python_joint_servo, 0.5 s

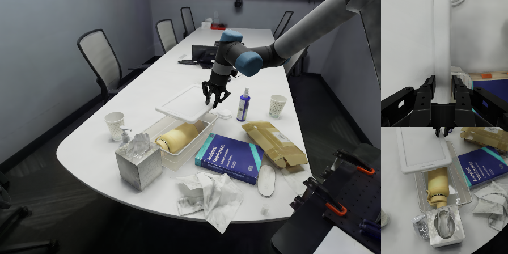R joints -195 -51 94 -142 -84 57, 707 -20 167, 18 7 -98, -93 -31 -19, 26. Camera 143 571 602, 63 -53 -57, -63 -78 2
arm.servo_j([-3.401, -0.891, 1.647, -2.480, -1.458, 1.001])
arm.gripper.move(0.026)

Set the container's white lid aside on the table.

arm.servo_j([-3.532, -0.668, 1.221, -2.271, -1.455, 0.903])
arm.gripper.move(0.000)
